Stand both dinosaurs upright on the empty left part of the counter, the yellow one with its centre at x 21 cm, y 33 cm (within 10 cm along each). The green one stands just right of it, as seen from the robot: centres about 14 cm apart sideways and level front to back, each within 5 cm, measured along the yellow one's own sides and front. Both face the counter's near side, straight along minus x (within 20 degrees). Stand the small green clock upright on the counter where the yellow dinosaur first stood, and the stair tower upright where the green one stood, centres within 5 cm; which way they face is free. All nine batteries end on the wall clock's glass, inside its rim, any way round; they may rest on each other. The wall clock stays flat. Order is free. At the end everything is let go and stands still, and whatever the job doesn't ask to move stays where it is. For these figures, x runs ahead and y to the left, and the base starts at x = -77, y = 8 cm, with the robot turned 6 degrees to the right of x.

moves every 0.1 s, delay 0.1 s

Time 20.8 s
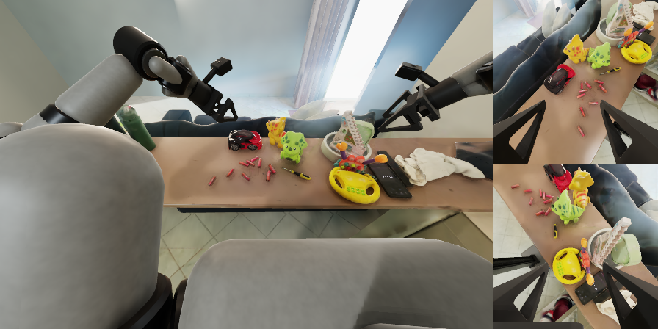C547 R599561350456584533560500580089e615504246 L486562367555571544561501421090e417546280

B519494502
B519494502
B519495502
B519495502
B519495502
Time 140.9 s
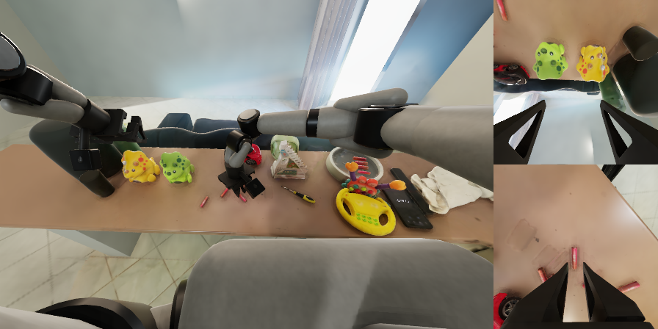C547 R492619321512598487423501436024e557539306 L414569332498589545400500496090e417502232

R501505499
R501505499
R501505499
R500505500
R500503500
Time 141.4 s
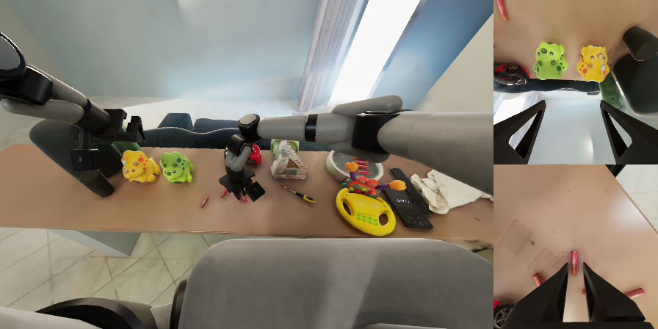C547 R492622321512598487424501435024e557541306 L414569332498589545400500496090e417502232

R501503499
R501503499
R501502499500499500476
R501501499500499500476
R502500501500499499488
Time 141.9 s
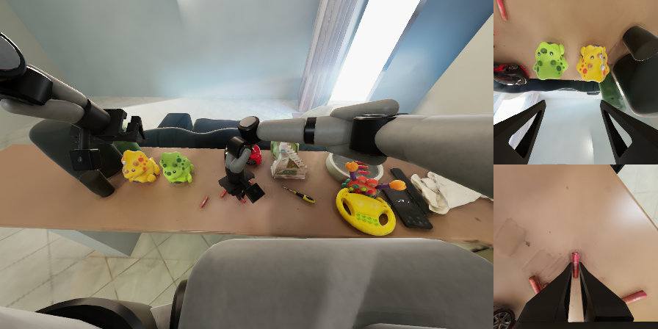C547 R491623320511599487424500435009e557543306 L414569332498589545400500496090e417502232

R502500501500499499491
R502500500500499499491
R502499500500499500491
hold
R502500500
